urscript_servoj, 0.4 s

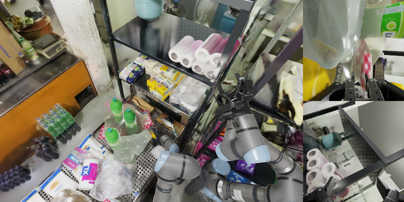R joints 104 -122 92 -170 -145 -82, 239 -281 866, 72 -66 19, -41 -19 89, 88. L joints 26 -43 110 -222 -43 -110, 592 -208 104, 93 -23 -29, 28 -7 96, 21. Camera 178 274 1341, 38 -45 -81, -76 -65 0
servoj([1.8115, -2.1306, 1.6061, -2.9610, -2.5292, -1.4364]) # right
rq_move(0) # right
servoj([0.4514, -0.7466, 1.9164, -3.8680, -0.7438, -1.9144]) # left
rq_move(193) # left

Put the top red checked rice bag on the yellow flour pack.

rq_move(1) # right
servoj([0.4232, -0.7247, 1.9957, -4.0361, -0.7438, -1.8537]) # left
rq_move(255) # left
